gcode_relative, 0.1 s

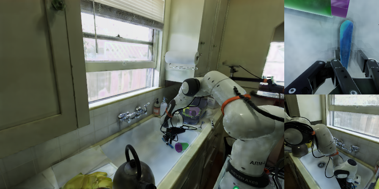R 529 -346 -154, 0 1 -100, 34 94 1, 35. Camera 13 621 609, 64 -72 -28, -74 -67 3

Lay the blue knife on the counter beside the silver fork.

G91 G1 X0.1 Y0.3 Z-0.4 A0.0 B0.1 C-0.1 S32.0
